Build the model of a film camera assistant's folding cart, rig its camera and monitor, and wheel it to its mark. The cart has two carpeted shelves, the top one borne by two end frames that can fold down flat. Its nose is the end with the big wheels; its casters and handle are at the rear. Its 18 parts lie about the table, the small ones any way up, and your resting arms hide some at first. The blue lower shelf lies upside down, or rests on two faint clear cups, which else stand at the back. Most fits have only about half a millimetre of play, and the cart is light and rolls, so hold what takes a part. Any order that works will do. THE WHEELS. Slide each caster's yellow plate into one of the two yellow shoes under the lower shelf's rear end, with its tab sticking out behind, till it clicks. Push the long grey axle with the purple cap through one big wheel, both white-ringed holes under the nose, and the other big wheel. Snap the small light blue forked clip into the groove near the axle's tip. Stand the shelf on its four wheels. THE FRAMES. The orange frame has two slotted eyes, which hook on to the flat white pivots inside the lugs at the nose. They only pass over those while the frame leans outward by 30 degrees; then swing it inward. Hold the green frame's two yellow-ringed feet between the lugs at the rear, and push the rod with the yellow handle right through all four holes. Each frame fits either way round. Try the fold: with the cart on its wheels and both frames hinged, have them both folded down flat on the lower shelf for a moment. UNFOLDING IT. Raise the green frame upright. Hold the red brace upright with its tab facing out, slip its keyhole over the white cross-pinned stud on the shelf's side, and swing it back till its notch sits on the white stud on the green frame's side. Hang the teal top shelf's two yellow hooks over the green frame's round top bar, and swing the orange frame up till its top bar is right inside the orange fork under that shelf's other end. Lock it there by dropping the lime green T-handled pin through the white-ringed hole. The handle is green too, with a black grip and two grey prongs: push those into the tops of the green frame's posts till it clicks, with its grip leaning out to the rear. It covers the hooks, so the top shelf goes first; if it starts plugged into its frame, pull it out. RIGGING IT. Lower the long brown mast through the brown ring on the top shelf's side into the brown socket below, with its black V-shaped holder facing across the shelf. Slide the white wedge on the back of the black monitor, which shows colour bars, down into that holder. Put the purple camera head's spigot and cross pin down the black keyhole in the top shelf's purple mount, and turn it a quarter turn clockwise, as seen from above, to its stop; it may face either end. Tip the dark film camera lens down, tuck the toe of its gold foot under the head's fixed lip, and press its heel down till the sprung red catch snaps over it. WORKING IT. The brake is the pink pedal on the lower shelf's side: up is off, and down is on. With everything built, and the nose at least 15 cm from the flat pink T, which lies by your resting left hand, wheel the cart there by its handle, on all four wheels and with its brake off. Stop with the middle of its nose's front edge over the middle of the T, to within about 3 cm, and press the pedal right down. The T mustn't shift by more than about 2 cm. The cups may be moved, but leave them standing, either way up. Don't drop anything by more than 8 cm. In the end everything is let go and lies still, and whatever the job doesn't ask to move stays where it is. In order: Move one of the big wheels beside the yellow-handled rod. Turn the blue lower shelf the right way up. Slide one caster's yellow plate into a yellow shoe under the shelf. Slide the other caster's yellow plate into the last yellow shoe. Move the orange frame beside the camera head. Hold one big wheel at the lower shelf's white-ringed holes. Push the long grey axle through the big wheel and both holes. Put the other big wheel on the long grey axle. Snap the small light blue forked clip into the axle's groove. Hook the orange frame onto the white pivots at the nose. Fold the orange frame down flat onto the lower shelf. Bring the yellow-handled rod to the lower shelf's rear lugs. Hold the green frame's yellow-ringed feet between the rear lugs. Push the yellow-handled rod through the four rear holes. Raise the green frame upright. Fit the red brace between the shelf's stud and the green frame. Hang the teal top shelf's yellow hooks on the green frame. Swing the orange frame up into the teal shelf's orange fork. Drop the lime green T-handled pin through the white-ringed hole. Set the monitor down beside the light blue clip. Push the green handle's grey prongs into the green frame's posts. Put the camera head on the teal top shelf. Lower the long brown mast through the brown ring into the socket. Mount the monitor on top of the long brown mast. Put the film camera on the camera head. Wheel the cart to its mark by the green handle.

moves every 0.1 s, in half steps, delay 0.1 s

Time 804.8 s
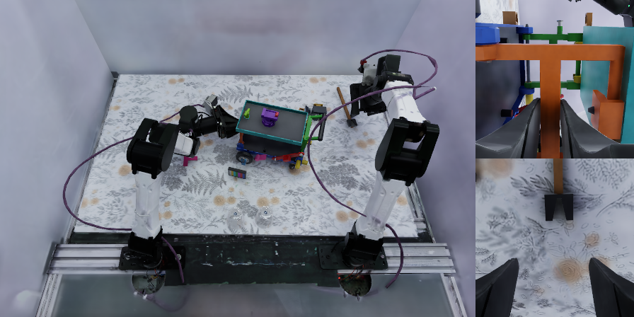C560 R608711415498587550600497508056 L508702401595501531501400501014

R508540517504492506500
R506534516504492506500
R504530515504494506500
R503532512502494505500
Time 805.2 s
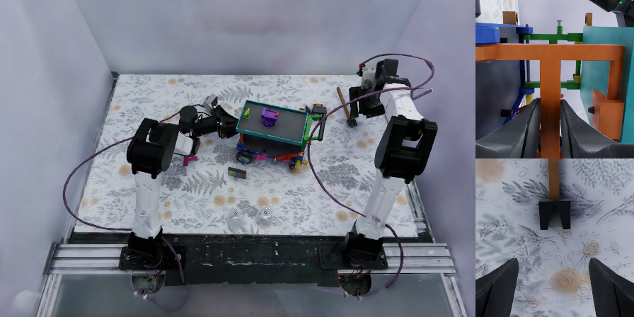C560 R609714417498587550600497508056 L508702401595501531501400501014

R503536512502494505500
R504538511501494507500
R504538511501494507500
R505530509502494505500
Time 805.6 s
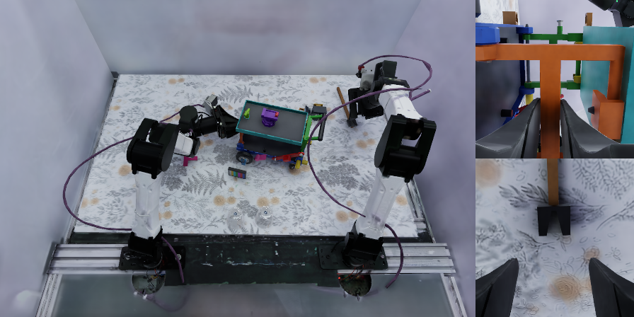C560 R609717417498587549600498508056 L508702401595501531501400501014

R503524508502494505500
R501518507502494505500
R501516507502494505500
R501516507502494505500
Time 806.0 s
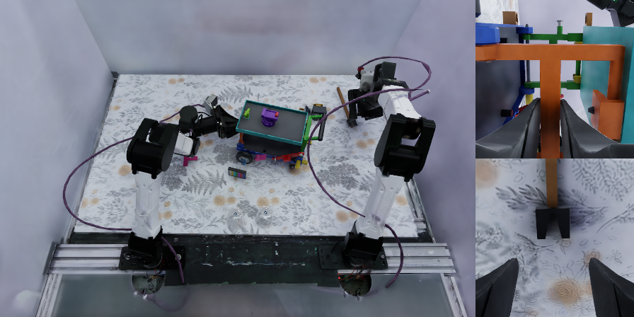C560 R609718417498587549600498508056 L508702401595501531501400501014

R501516507502494505500
R501516507502494505500
R500510504502496505500
R499504502
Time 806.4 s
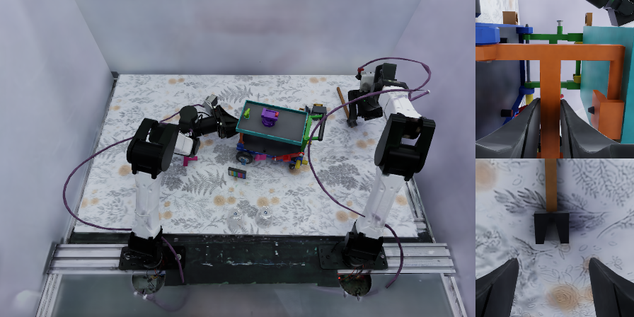C560 R610721418496587549600499510056 L508702402595501531501400501014

hold
hold
hold
hold
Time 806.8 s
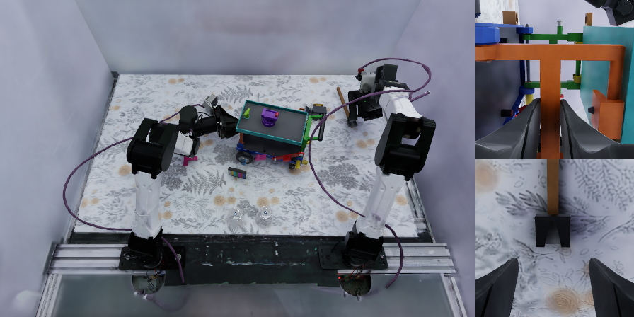C560 R610721418494586550599501511056 L508702402595501531501400501014

hold
R498512504
R498526510
R498526510
R497532512499500497500
R497532512
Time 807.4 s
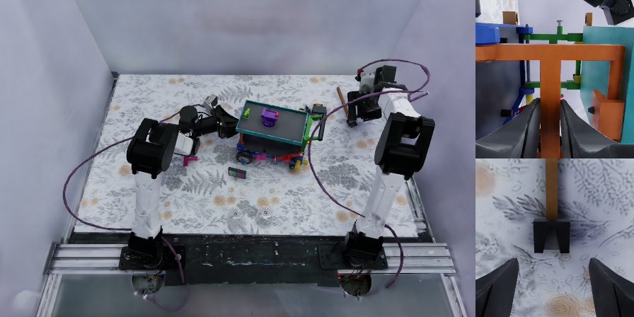C560 R610724419494587550599501511056 L508702402595501531501400501014

R498528514
R498526514
R498520510
R496518509
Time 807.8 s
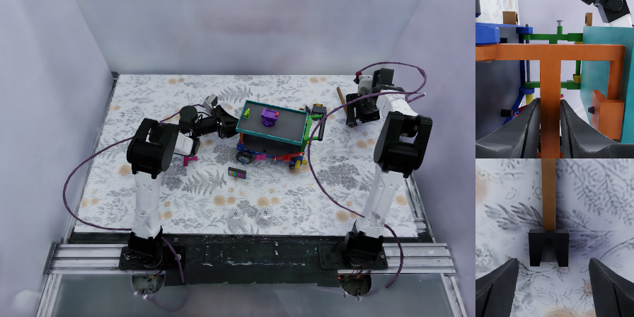C560 R610727420494587550599501511056 L508702402595501531501400501014

R496518509
R496520509
R494522508
R493518506
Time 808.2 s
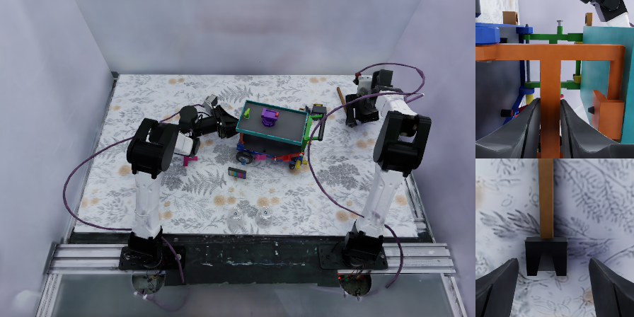C560 R610729421494586550599501511056 L508702402595501531501400501014

R494512504
R494508504
R494506504
R492506503
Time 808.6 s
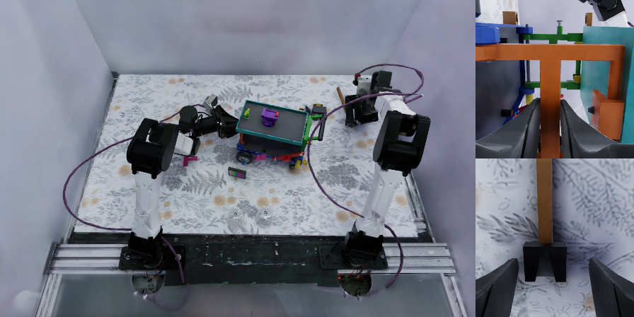C560 R610730422494586550599500511056 L508702402595501531501400501014

R493506501
R495504502
R496502500
R500500500
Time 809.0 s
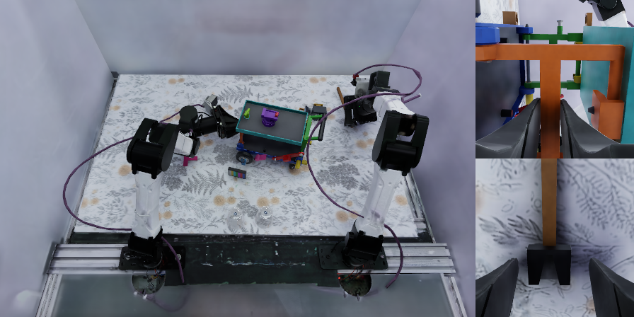C560 R609731422495587550599499511056 L508702402595501531501400501014

hold
hold
hold
R499498502499502502460
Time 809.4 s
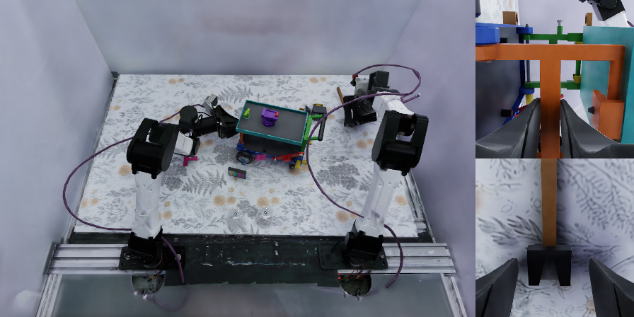C560 R610731422495587550599499511056 L508702402595501531501400501014

R499498502499500502460
R500498500499500502460
R500498500500500500469
R499498502500500500469
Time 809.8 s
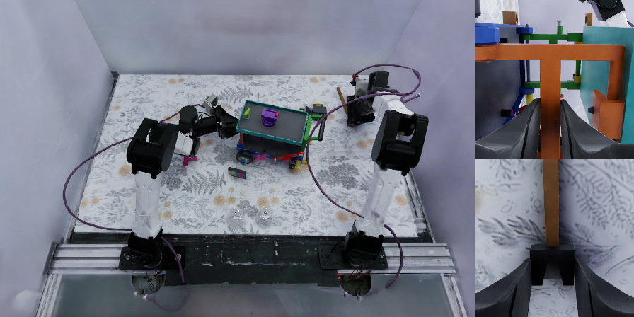C560 R610731422495587550599499511032 L508702402595501531501400501014

R499498502500500500469
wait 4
R500480500
R500462500
R500434485
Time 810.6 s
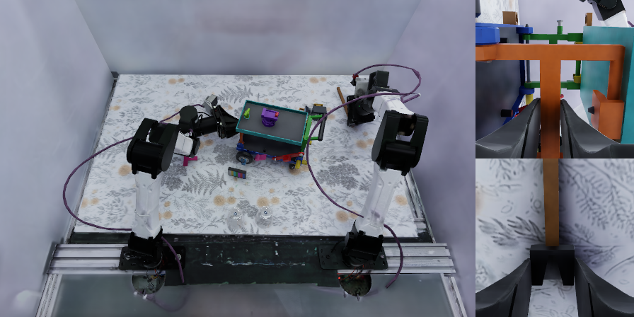C560 R610730422495587549599500510032 L508702402595501531501400501014

R502410470
R502416440502496501490
R504412419504494500490
R506420405507490499490
